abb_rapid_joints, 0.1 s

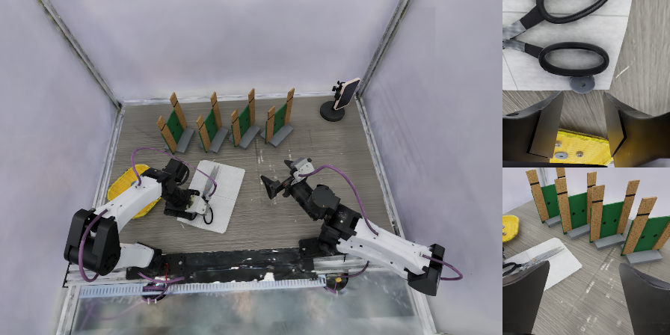R joints 53 25 21 4 23 0, 208 -137 242, 86 50 1, 50 -86 0, 87. L joints -26 81 47 -55 13 85, 191 207 42, -10 -22 -97, -94 35 1, 49. Camera -154 -35 977, 46 -3 -89, -11 -99 -2
T_ROB_R: MoveAbsJ [52.8,25.0,21.4,4.4,23.1,-0.3], vmax, fine, tool0;
T_ROB_R: g_MoveTo 87.0;
T_ROB_L: MoveAbsJ [-26.0,80.9,46.6,-54.9,13.2,84.6], vmax, fine, tool0;
T_ROB_L: g_MoveTo 49.4;

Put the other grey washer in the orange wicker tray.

T_ROB_L: MoveAbsJ [-26.6,81.2,46.6,-53.7,12.9,84.6], vmax, fine, tool0;
T_ROB_L: g_MoveTo 48.4;
